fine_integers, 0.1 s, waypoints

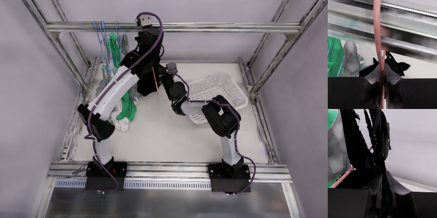R 467 47 271, 86 38 33, 41 -91 -3, 6. L 462 96 418, 95 22 -21, 24 -97 8, 4. Camera -178 4 957, 50 2 -87, 2 -100 -1
46686,4720,27144,-15991,-3079,-22486,620,46182,9649,41799,-23497,-3615,-19074,400

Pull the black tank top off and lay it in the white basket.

46265,3494,24598,-17699,-3463,-22113,79,45362,10960,41431,-23085,-3303,-18264,0
